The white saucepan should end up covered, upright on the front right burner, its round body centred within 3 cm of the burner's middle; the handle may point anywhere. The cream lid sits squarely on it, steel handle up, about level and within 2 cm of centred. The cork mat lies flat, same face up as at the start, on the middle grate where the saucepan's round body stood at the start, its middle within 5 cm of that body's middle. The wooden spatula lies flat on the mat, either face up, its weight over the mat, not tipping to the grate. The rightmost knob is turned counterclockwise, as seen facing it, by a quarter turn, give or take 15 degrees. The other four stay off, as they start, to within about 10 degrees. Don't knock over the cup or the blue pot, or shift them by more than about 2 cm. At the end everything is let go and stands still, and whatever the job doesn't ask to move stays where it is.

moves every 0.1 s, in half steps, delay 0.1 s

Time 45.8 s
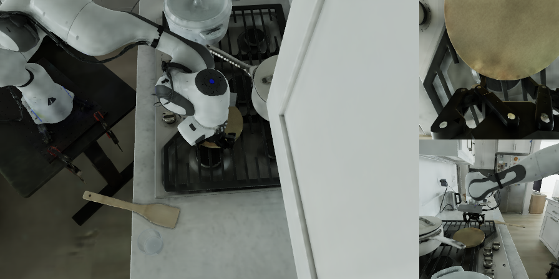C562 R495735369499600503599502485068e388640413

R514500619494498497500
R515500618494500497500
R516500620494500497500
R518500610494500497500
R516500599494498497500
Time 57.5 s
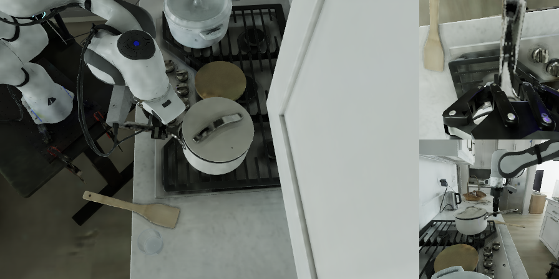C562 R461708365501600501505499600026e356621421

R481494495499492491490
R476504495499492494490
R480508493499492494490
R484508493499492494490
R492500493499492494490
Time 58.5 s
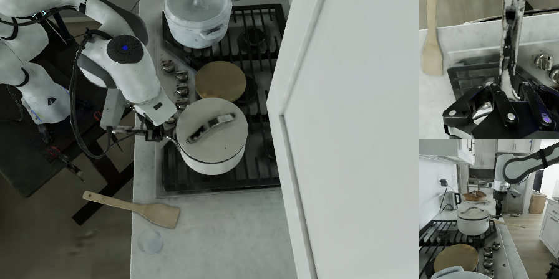C562 R458712365504600499504501600026e352620424

R494502494501492497490
R494502494502492499490
R496500493502494499490
R498500497
hold
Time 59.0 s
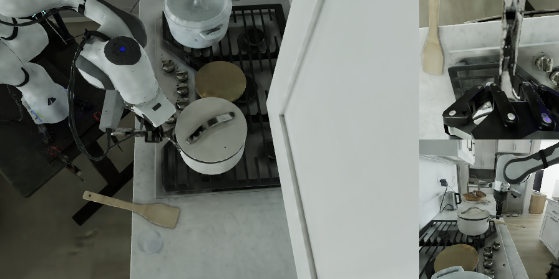C562 R457713364505600499501501600026e352620424

hold
hold
hold
hold
R501500502502500499524
R501500502502500499524
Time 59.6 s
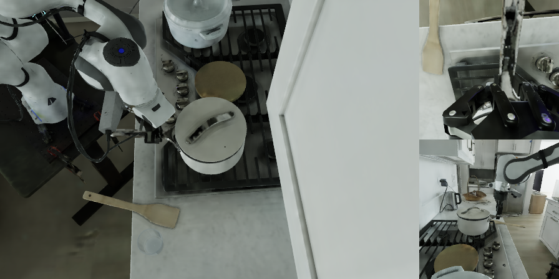C562 R457713364505600500500500600026e352620424

R501500502500500500524
R504496500500500500516
R507480500499498498507
R509468499
R506434499
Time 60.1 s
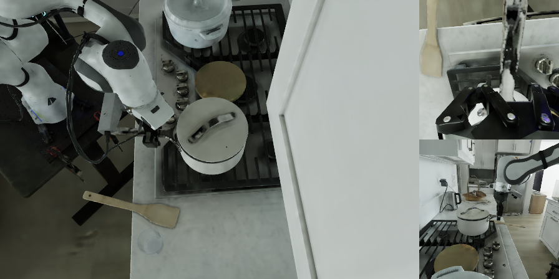C562 R456714364505600500501500600050e351620424

R503406498
R486402480500502500500
R472412463501506502500
R443448429500510504500
R421480405500514504500
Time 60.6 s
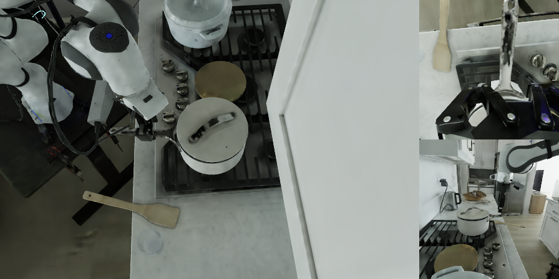C562 R454700362505600500503500600050e349619425

R402500383501516506500
R392510373501518506500
R386512372500518507500
R386514372500518507500
R399526383498516508500
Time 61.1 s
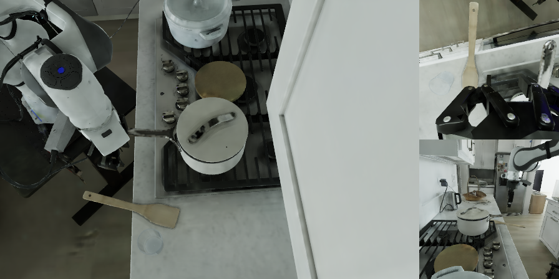C562 R435700340504600501515499599050e346619423

R412536392499516510500
R450566418498510508500
R483592436497506506500
R514614457496502505500
R528626472496500505500
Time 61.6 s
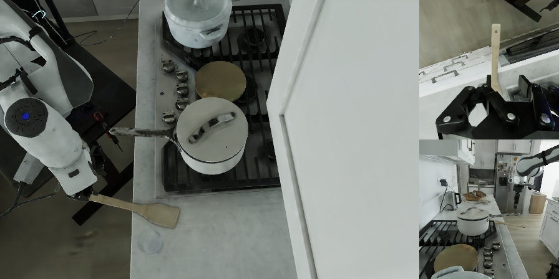C562 R422709325502600502524498597050e347620418

R531618482496500505500
R533606490495500503500
R528578493
R524556493
R517530493
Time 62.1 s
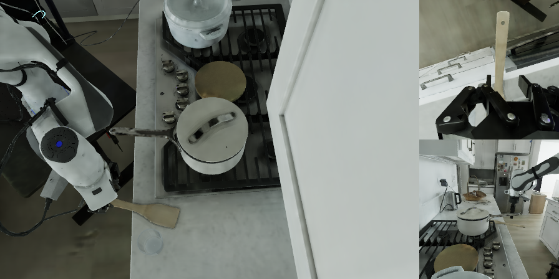C562 R426731324501600502523498597050e354623411

R512512493495502503500
R509504492495504503500
R508500491494504501500
R508500491494504501500
R507502492
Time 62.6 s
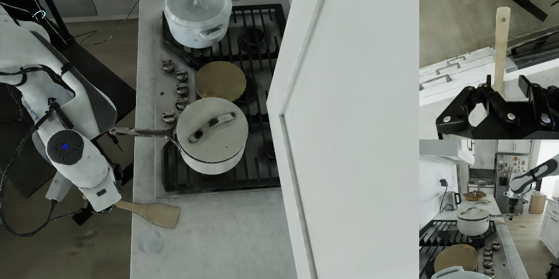C562 R427733324501600502523498597050e355624410

R505502493
R503502494
R500504496
R500502496
R498502497
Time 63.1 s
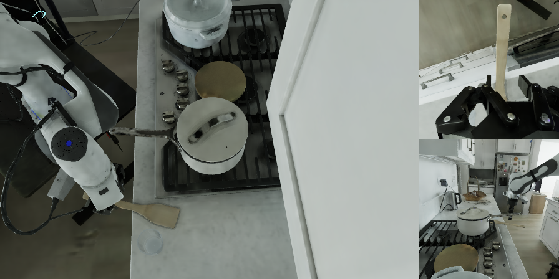C562 R428733323500600499524501597050e355624410

hold
hold
hold
hold
hold
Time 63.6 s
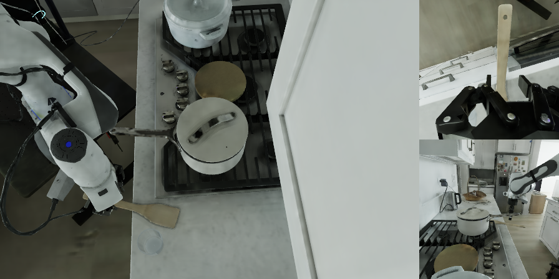C562 R428733323500600499525501597050e355624409

R500510500
R500522500
R500546500
R499566503
R498566504
R498558504
R498542501
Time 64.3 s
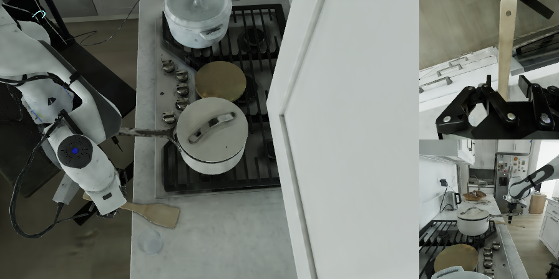C562 R428743323500600499525501597050e358626407

R498530501
R498516501502500499488
R498508504502500499488
R498502504502500499492
hold
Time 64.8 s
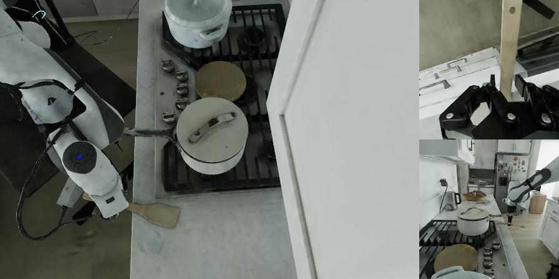C562 R428746323499600500525500597038e359627405

hold
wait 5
R501498502502500499462
R501498502500500500462
R501498502500500500466
R501498502500500500475
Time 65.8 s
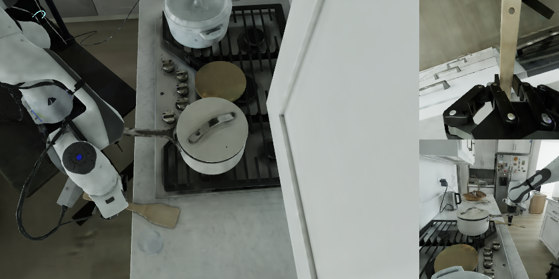C562 R428747323500600500525500597024e359627405

R501498502500500500478
R501498502500500500478
R500498500500500500478
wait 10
R498486501
R498472501
R499442503
R501418506
R507386512
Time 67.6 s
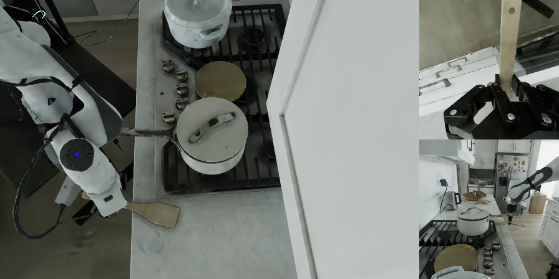C562 R428742323500600500525500597022e357626407

R512366521
R520344530
R524332537
R531328545
R535330549
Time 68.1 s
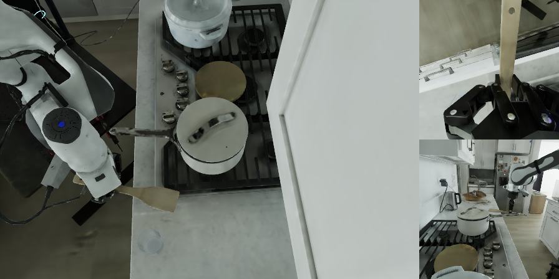C562 R430716328501600500523500597022e351622415

R550352570501500502490
R565374587501496502490
R581418612500494504490
R592450627500492504490
R597480635500490504490
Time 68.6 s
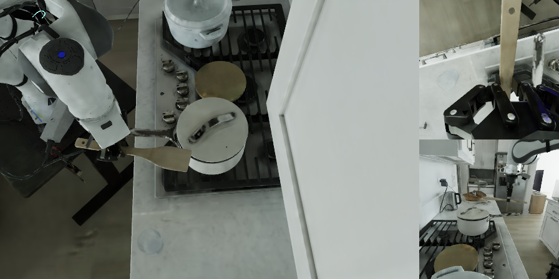C562 R441690345502600500518500598022e348620423

R598494637500488504490
R597500635500488504490
R597500635500488504490
R599498634500490504490
R602500632502490503490
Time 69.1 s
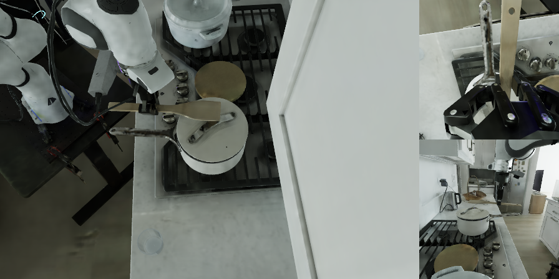C562 R459688374501600500505500600022e350620427

R606500630502488503490
R608502629500488504490
R611510627500488504490
R612520625499490505490
R606552612498492504490
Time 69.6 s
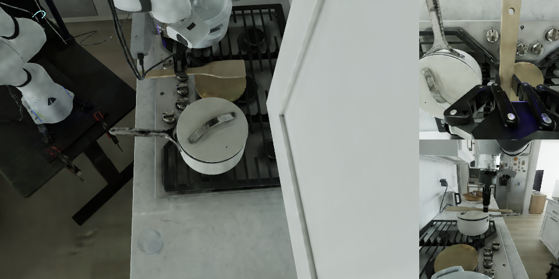C562 R479688407502600501492499600022e359622427

R601582603496494505490
R589622578
R580648558497500502490
R564654535
R550652522
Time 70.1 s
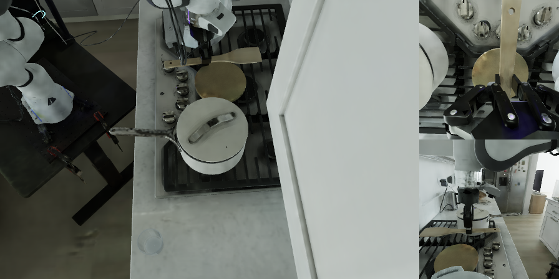C562 R491704425500600502486498599022e370626426

R536618509496506500490
R526584506495506499490
R518544499495506499490
R513520495494506497490
R512508493494506497490
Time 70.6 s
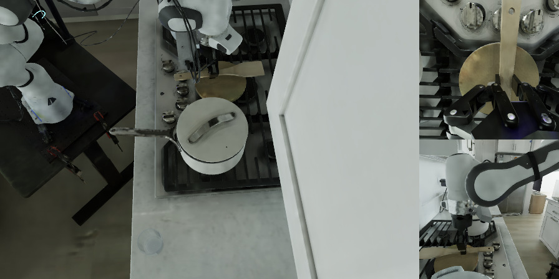C562 R495723428499600502486498599022e378630424

R511506491495504499490
R509508492495504499490
R509508492495504499490
R509508495496504498490
R508508498
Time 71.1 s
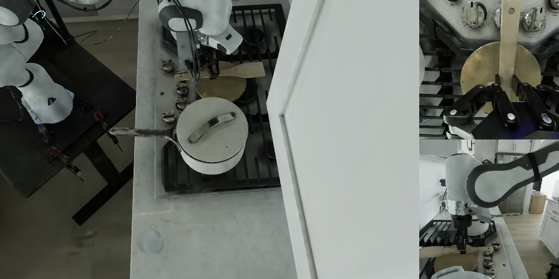C562 R496723427500600500488500599022e378630424

R504508500
R502506499
hold
hold
hold
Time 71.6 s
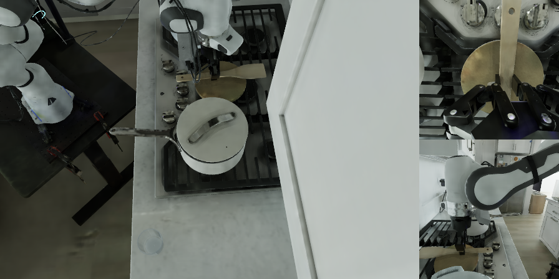C562 R497724427500600500488500599022e379631424

hold
R497508499
R497518499
R496530500
R496538500
R496536498
R496532498
R498520497
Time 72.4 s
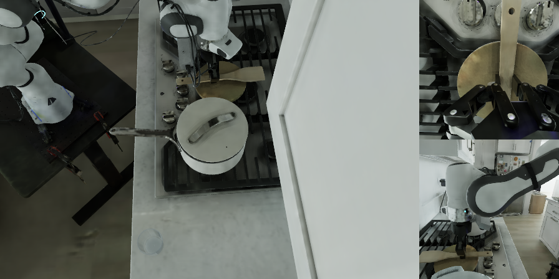C562 R496730428500600500488500599022e379631424

R498510497
R500504496500500500516
R500502496500500500516
R500502496500500500516
R499502494500500500508
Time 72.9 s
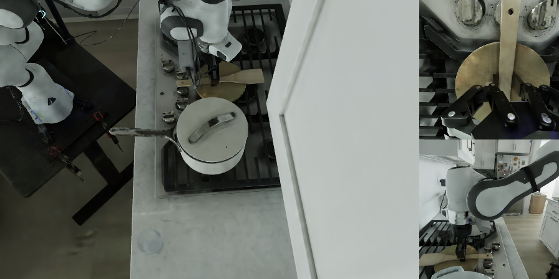C562 R496731428500600500488500599034e380632423

R498504497
R498502497
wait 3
R499488498
R499474498
R495444496
R492416493
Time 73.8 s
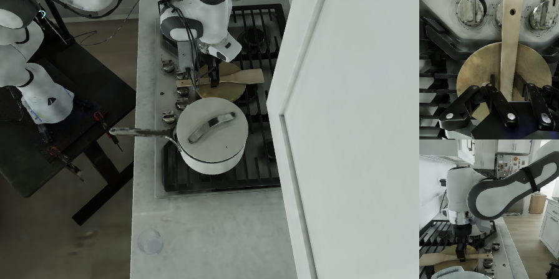C562 R497730427501600500489500599039e378631423

R463418473
R437432456
R403458429
R373480409503498505500
R353500398503498505500
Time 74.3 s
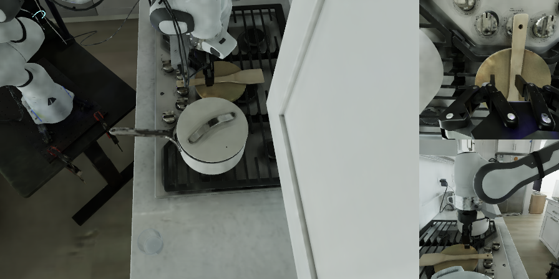C562 R491720418501600498490502599039e372627424

R344508399
R355522418
R367530434503496498500
R397528463502494496500
R425524483502494496500
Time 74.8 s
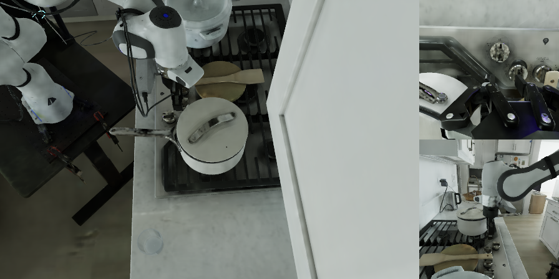C562 R467725398498600499491501600039e357621427

R454510501504494495500
R476500510504496495500
R488492511505496497500
R494490510503496498500
R496490509503496498500
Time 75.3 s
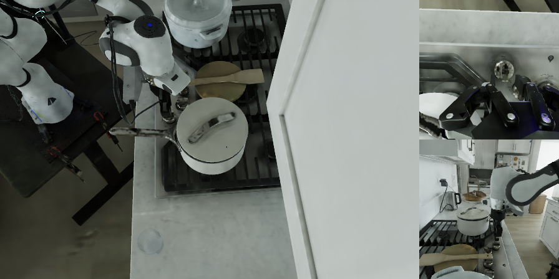C562 R460728396499600498490502599039e352620429

R496490509503496498500
R497492506
R496494505
R497496502
hold
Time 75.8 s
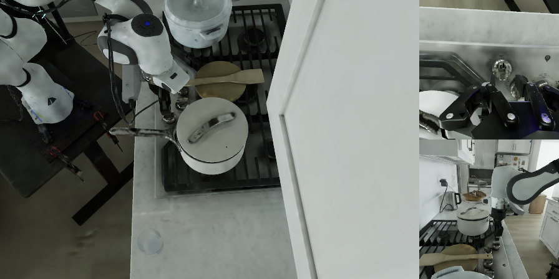C562 R460727397500600499488501599039e351620430

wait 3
R500510500
R501520502
R501536502
R504550500
R509550499
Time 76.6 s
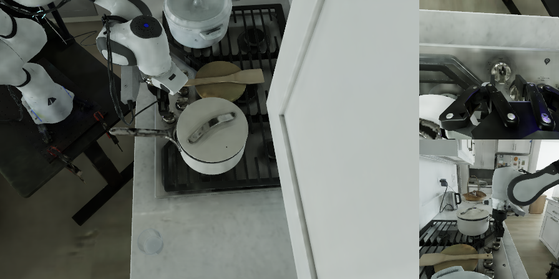C562 R458729397499600500488500599039e351620430

R512546497
R514538496
R514532496
R514522496499500498491
R511516496499500498491
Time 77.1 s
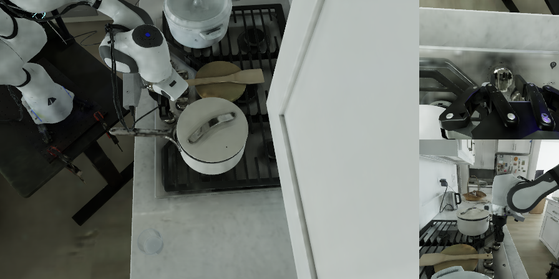C562 R458735397499600501488499599037e353620428

R511510496499500498495
R511508496
R512508497
R512508497
R511508498
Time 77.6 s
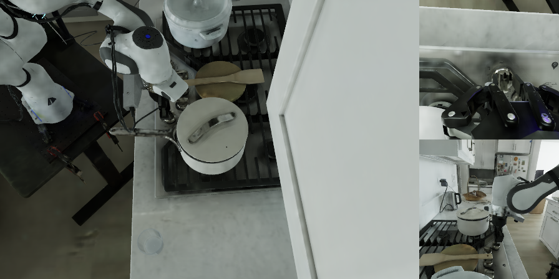C562 R458736397500600501489499599030e354620428

R508506498
R506504499
R505500497
R503498498497500499470
R502496496497500499470
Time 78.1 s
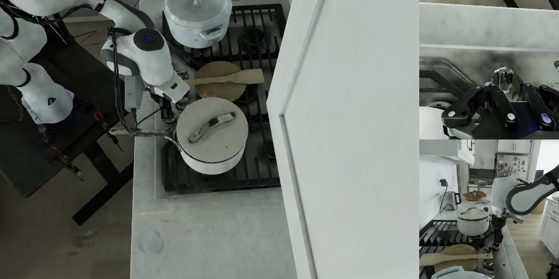C562 R459737397500600501488499599028e355620427

R501496497498500501474
R500496500498502501483
R500498500498502501485
R500498500498502501485
R500498500498502501485
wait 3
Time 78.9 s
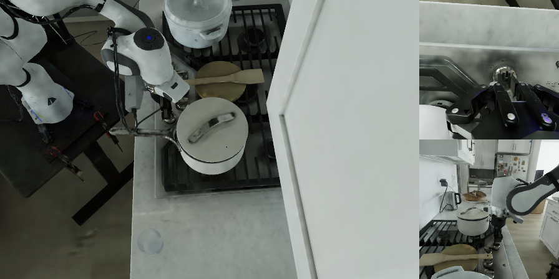C562 R459737397500600500488500599015e355620427

hold
hold
hold
hold
hold
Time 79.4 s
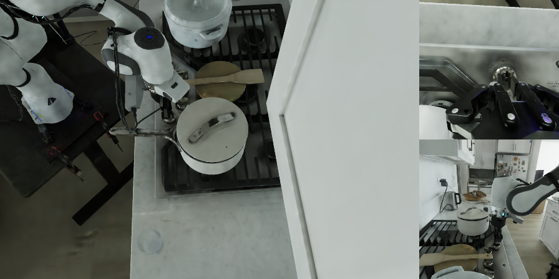C562 R459737397500600499489501599015e355620427

R500498500501492502490
R500498500501484502490
R500498500501460502490
R500498500503438501490
R500498500503418501490
R500498500503406501490
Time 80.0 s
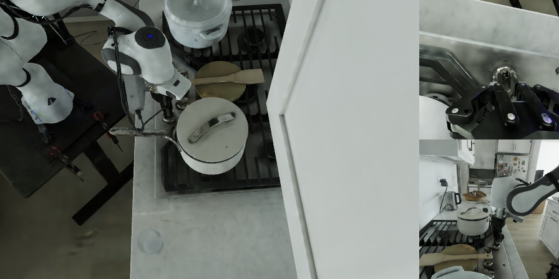C562 R459737397500600499471501596015e355621427

R500498500503400501490
R500498500504398500490
R500498500504396500490
R498498501505396501490
R498498501505396501490
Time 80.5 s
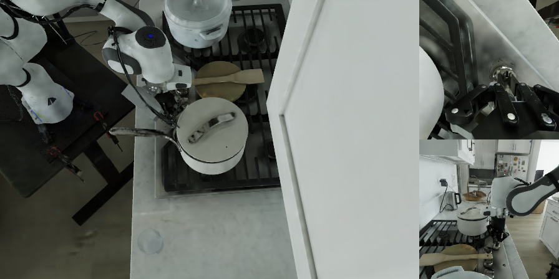C562 R460737397500600498417501556015e355621427

R498498501505396501490
R498498501505400501490
R498498501505406501490
R498498501505426501490
R498498501505444501490
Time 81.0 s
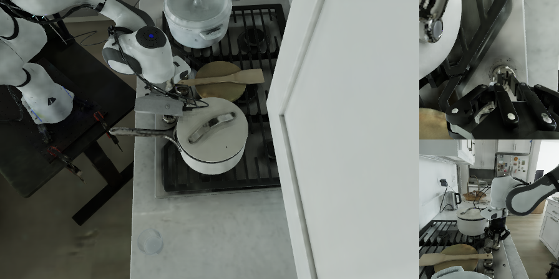C562 R460737397500600498400501506016e355621427

R498498501505466501490
R498498501505478501490
R498498501505486501490
R498498501505490501490
R498498501505492501490
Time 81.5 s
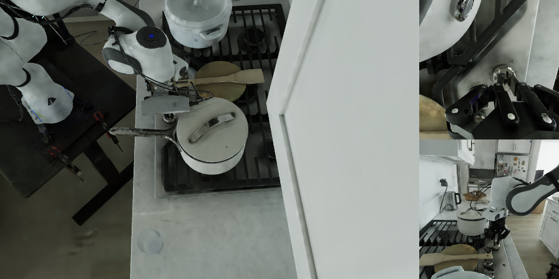C562 R460737397501600498401500490016e355621427

R498498501505494501490
R498498501505496501490
hold
hold
hold
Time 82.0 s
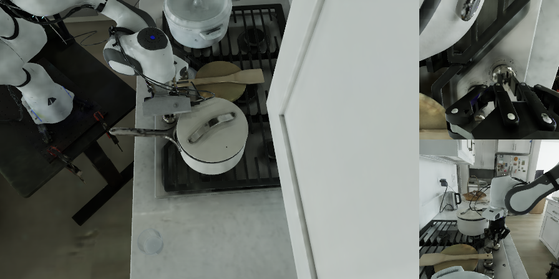C562 R460737397500600500401500487016e356621427

hold
R498498501499500498522
R498498501499500498522
R498500501499500498522
R497502502499500498514
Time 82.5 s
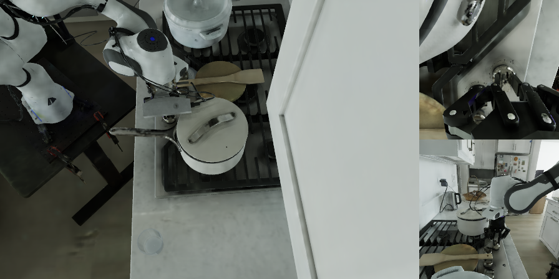C562 R460737396500600500401500487029e356621427

R496492505500500500505
R496482505
R496448505
R499418505
R500380504
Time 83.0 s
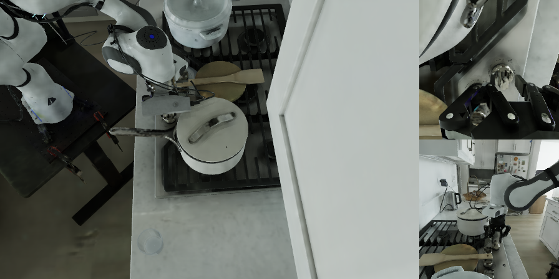C562 R459733396499600501401499487038e354620428

R499354503
R498356501
R498368501
R500408500
R502442499
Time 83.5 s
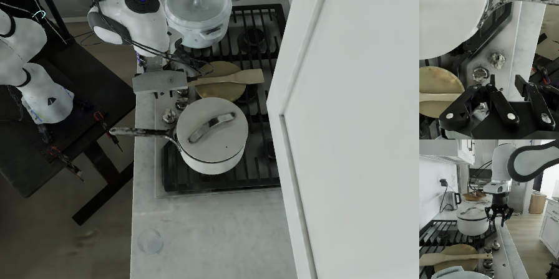C562 R459707397500600500401500486038e347619432

R503476498
R505496497
R506506499
R506508499
R508508498
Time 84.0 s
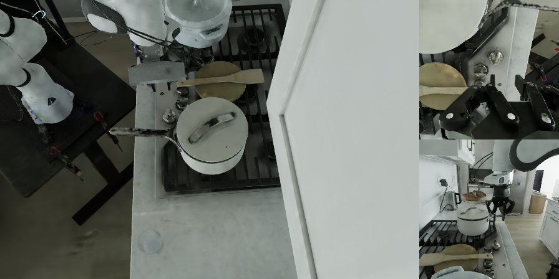C562 R459701397500600500401500486038e345619433

R508508498
R508508498
R508508498
R508506498
R506502499
R504500500
hold
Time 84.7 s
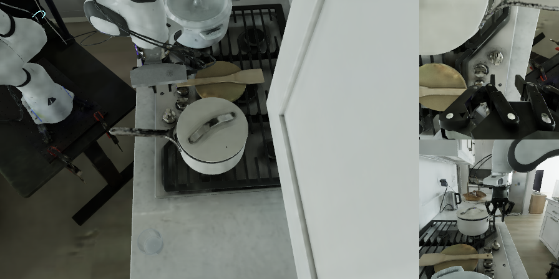C562 R459702397499600501401499486038e346619432

hold
hold
hold
hold
hold
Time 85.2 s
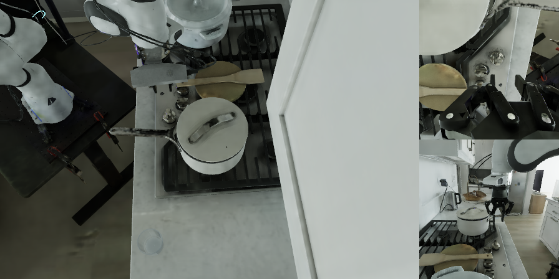C562 R460702397500600501401500486038e346619432

hold
hold
hold
hold
hold
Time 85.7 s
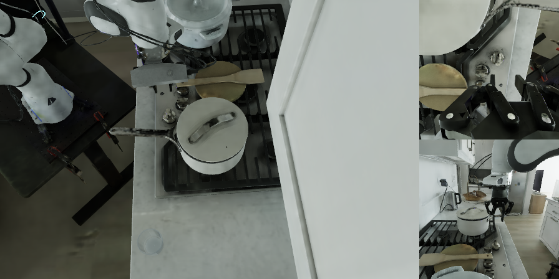C562 R460702397500600501401500486038e346619432

hold
hold
hold
hold
hold
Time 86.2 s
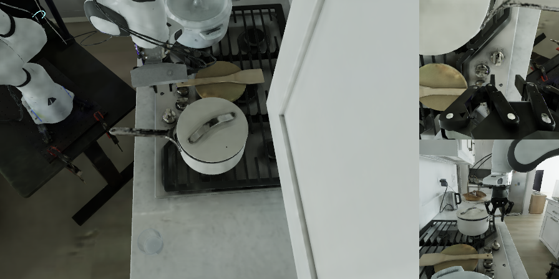C562 R460702397500600501401500486038e346619432

done
